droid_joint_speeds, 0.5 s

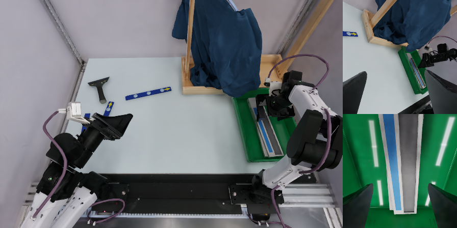R joints -18 96 68 -47 -5 -21, 309 -400 92, 28 1 -96, 6 -100 1, 88. L joints -25 16 32 -16 0 -45, 191 188 305, 90 -44 1, -31 -62 72, 88. Camera -126 11 858, 51 2 -86, 1 -100 -2

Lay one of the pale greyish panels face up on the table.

[0.02, 0.23, 0.08, -0.02, 0.06, -0.05, 0.00, 0.00, 0.00, 0.00, 0.00, 0.00, 0.00, 0.00]
